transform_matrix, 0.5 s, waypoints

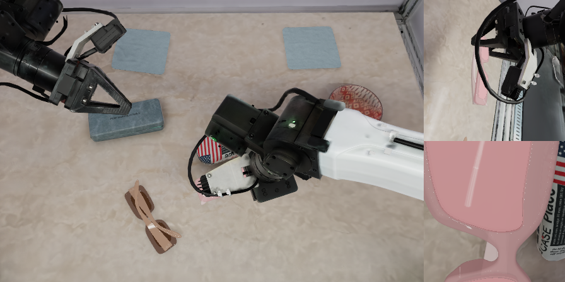R 229 -106 121, 25 0 -97, 93 28 24, 43. L 293 116 247, -29 -86 -41, -64 -14 75, 22. Camera 1 -11 701, 45 -2 -89, -2 -100 1
right matrix: -0.275 0.929 0.246 0.229 0.959 0.283 0.005 -0.106 -0.065 0.237 -0.969 0.121; gripper: 0.043
left matrix: 0.708 -0.644 -0.291 0.293 -0.484 -0.142 -0.863 0.116 0.515 0.752 -0.412 0.247; gripper: 0.022

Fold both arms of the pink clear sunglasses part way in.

right matrix: -0.650 0.427 0.628 0.262 0.582 0.811 0.051 -0.039 -0.488 0.399 -0.776 0.222; gripper: 0.038
